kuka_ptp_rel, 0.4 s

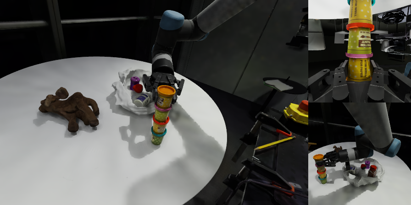R joints -197 -43 86 -53 -57 6, 473 139 177, -64 75 -15, -76 -65 0, 41. Camera 280 486 420, 45 -70 -56, -77 -62 15

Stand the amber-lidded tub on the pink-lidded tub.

GRIP(66.4)
